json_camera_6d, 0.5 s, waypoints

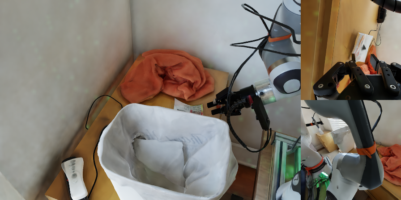R 237 33 933, -85 32 41, -52 -63 -58, 41. Camera 744, 0 -70 -71
{"arm": {"position": [0.237, 0.033, 0.933], "rotation": [-0.075, 0.710, -0.701, -0.518, -0.628, -0.581], "gripper": 0.041}}

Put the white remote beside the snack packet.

{"arm": {"position": [0.112, -0.001, 0.842], "rotation": [0.160, 0.650, -0.743, -0.686, -0.468, -0.557], "gripper": 0.086}}
